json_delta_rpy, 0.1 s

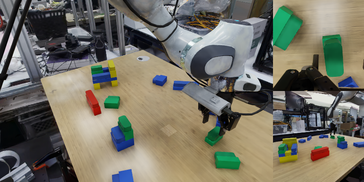R 666 -154 60, 1 -3 -100, 9 100 -3, 66. Camera 222 -383 512, 44 71 -56, 83 -55 -5

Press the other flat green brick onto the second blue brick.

{"arm": {"position": {"x": 0.1, "y": -0.6, "z": -0.4}, "rotation": {"roll": 0.1, "pitch": -0.1, "yaw": -0.1}}}
